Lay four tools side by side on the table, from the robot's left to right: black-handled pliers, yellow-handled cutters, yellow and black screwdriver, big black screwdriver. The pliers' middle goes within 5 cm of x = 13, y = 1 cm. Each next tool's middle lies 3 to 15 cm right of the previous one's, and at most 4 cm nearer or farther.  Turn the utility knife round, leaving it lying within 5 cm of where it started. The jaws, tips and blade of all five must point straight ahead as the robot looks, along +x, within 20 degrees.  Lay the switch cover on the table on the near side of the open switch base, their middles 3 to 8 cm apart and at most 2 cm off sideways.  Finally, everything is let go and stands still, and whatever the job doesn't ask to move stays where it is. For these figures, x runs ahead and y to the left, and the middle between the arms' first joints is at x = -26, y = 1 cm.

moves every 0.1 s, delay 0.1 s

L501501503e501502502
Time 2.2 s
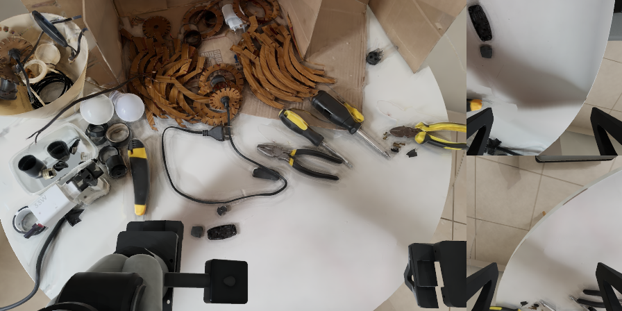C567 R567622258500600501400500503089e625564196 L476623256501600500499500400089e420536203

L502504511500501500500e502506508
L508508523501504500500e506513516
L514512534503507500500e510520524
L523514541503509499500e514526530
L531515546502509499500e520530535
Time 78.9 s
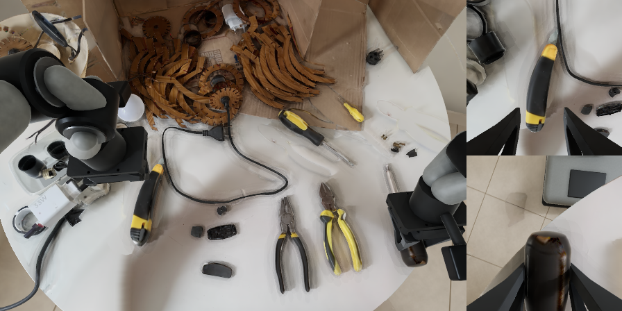C567 R571649272504592460401500489037e591560236 L460631297512599501599488503039e451535234

R497500501500500500514
R497500501500500501513
R497500500500500501512
R498500500
hold
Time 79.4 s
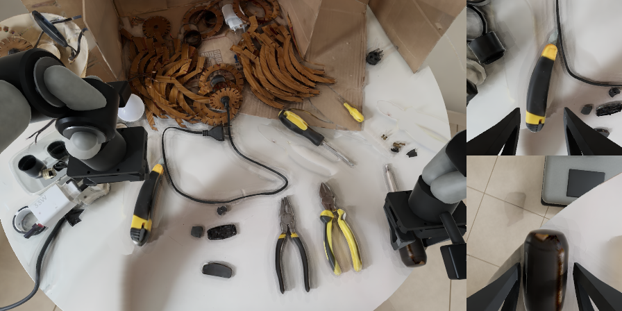C567 R571649273504592460401499490048e591560236 L460631297512599501599488503039e451535234

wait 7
R500494500
R500488500
R500483501
R501480505
R501481504
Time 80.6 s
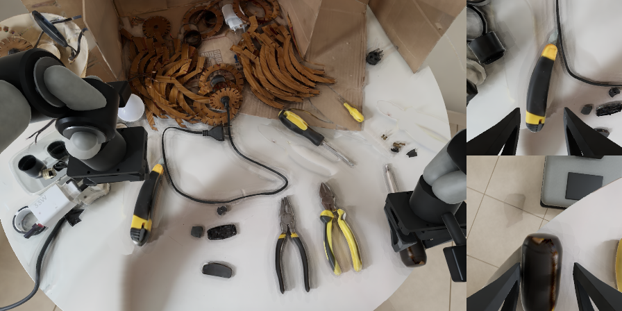C567 R570645271504591460401499488048e592557236 L460631297512599501599488503039e451535234

R501483503
R500484505501504500491
R498484507501508500491
R497483509501510499494
R498484509501509499500e495484502
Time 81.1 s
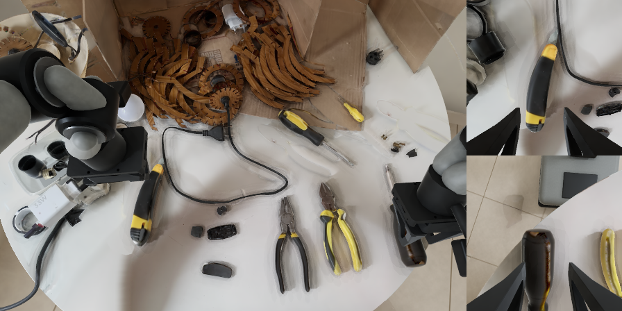C567 R568638273501591460400498494039e592551235 L460631297512599501599488503039e451535234

R498490512501512499500
R495495515501516500500
R492498512501513500500
R492499511500513500500
R492499513500516500500
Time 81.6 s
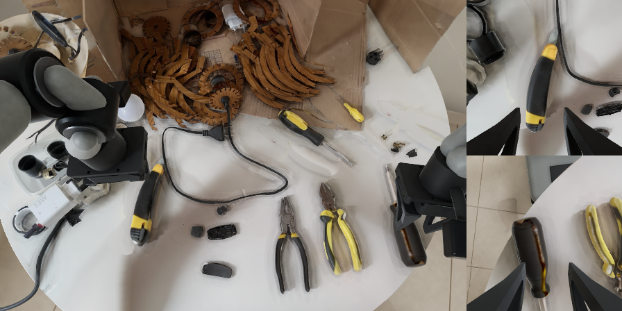C567 R566636277493592461401499515039e591547236 L460631297512599501599488503039e451535234

R495498511501513499500
R496498510501512498500
R493497512501515499500
R495497511500513500500
R496497511500513500500
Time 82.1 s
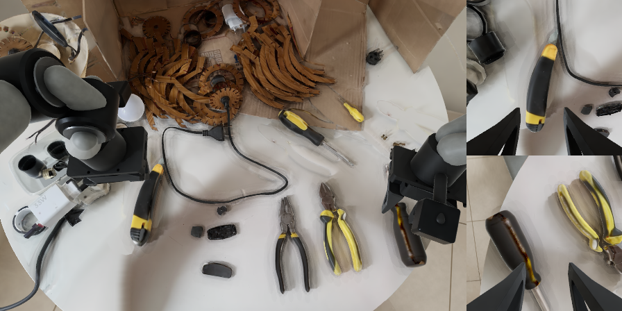C567 R562636282484592464407499538039e591546235 L460631297512599501599488503039e451535234

R494498513501516500500
R497499510501513499500
R495497510501513500500
R494497513500516500500
R495497511500513500500
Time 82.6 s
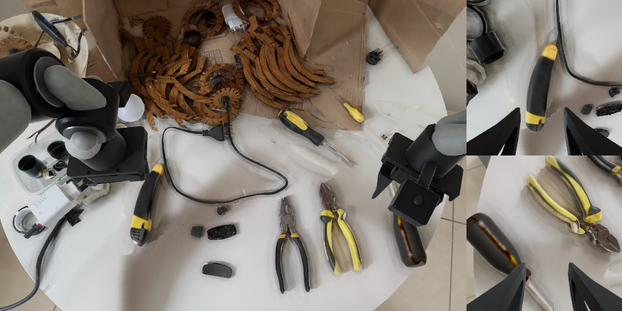C567 R559636287478592468417499556039e592545235 L460631297512599501599488503039e451535234

R496498511500513500500
R494498512501516500500
R495497510501514500500
R495497510500513500500
R495497513500516499500
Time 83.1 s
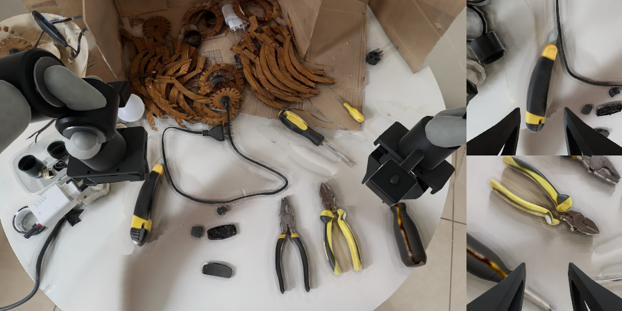C567 R555636292471592475433499574039e593543234 L460631297512599501599488503039e451535234

R496498510500513499500
R493497510501513500500
R494497513501516500500
R495498510500513500500
R495498510500513500500
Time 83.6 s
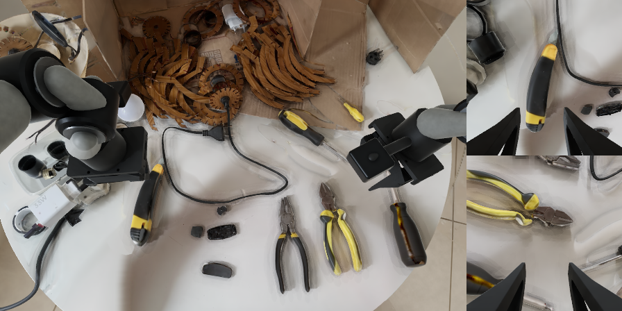C567 R552636297466593483455499589039e593542234 L460631297512599501599488503039e451535234

R493498512500516500500
R493497510500512500500
R493497510500512500500
R490498512500515500500
R490498510500512500500
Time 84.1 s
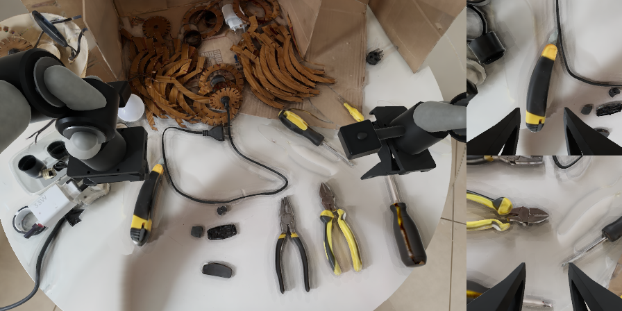C567 R550636303464593492478500598039e592541234 L460631297512599501599488503039e451535234

R489497510500512500500
R489497513500515500500
R490497510500512500500
R488496510501512501500
R488497512501515501500
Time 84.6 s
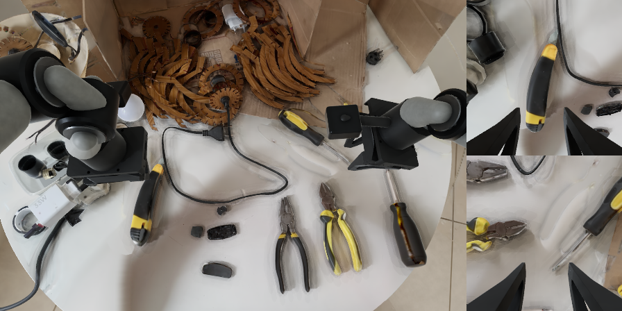C567 R547637306465594499498501600039e590542235 L460631297512599501599488503039e451535234

R489497511500513501500
R488497510499512501500
R491499510499513500500
R492500510500513500500
R493500509500512501500
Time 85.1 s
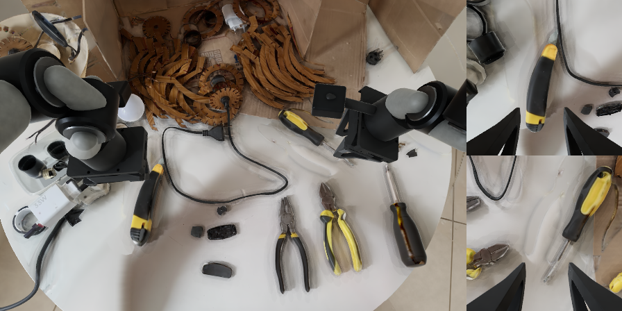C567 R543636312466594508522500598039e587543237 L460631297512599501599488503039e451535234

R494500508499512501500
R495500508499511500500
R494500508499510500500
R494500504500506501500
R495500504500506501500
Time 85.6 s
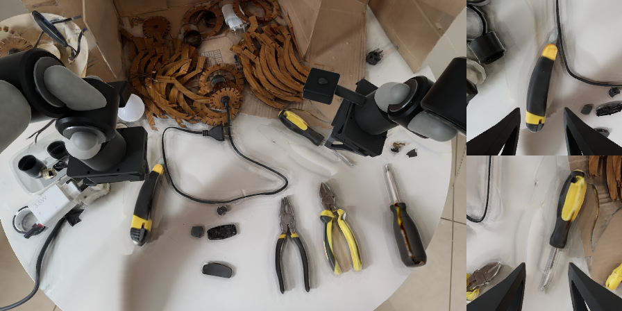C567 R541636316468594514538499593039e584544239 L460631297512599501599488503039e451535234

R497501504499507501500
R495500504499507501500
R495500504499507501500
R496500504499507500500
R497500505499507500500
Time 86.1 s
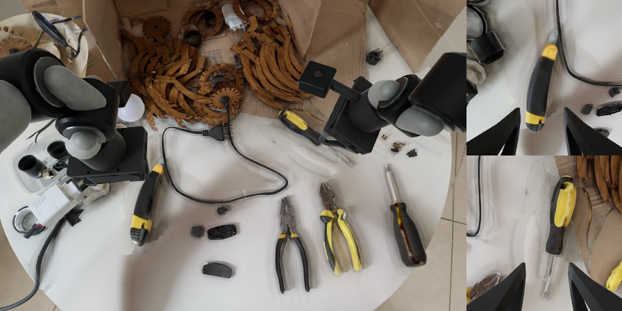C567 R539636318469594517547499588039e582546240 L460631297512599501599488503039e451535234

R496500504499505501500
R496500504499506501500
R497500503499507501500
R496500504499507501500
R496500504499506501500
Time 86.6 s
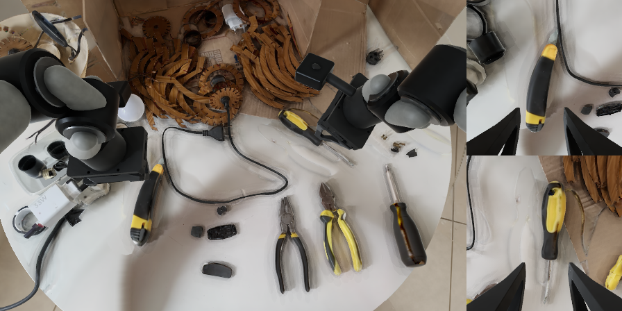C567 R538636320471594520556500583039e579547241 L460631297512599501599488503039e451535234

R496501504499506500500
R496501503499506500500
R496500501500504501500
hold
hold
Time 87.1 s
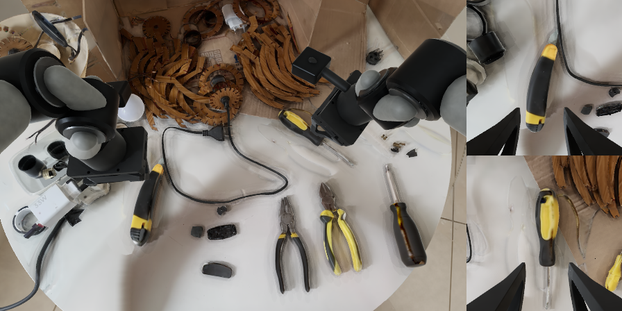C567 R536636322473594522562499579039e576548242 L460631297512599501599488503039e451535234

hold
hold
hold
hold
hold
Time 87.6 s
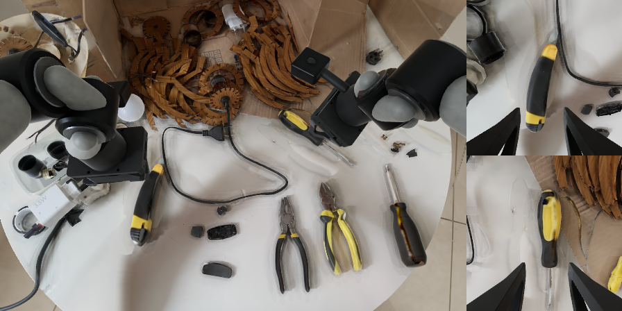C567 R536636322473594522562500578039e576548242 L460631297512599501599488503039e451535234

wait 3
R499506502
R498511504
R497516504
R491514502499497501500
R490513502499497501500
R492513502
